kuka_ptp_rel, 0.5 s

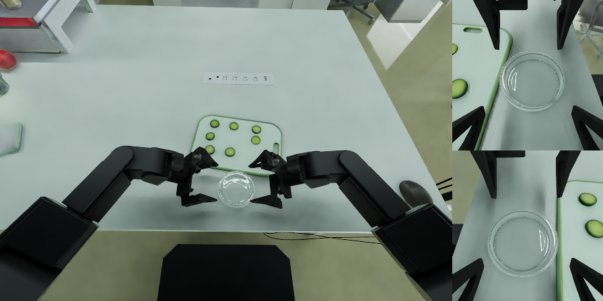R joints -12 27 30 -87 -20 64 27, 416 -63 48, 1 79 -62, 100 -1 0, 99. L joints 13 -25 -31 87 20 -64 -28, 417 50 51, 0 -79 -61, -100 0 0, 99. Torso joints 40. Base. Camera 218 22 577, 49 -1 -87, 1 -100 2

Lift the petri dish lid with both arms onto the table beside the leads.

R: PTP_REL {A1 -0.44, A2 -0.17, A3 0.23, A4 0.38, A5 0.18, A6 0.05, A7 -0.02}
R: GRIP(99.9)
L: PTP_REL {A1 0.30, A2 0.28, A3 -0.24, A4 -0.36, A5 -0.34, A6 -0.03, A7 0.04}
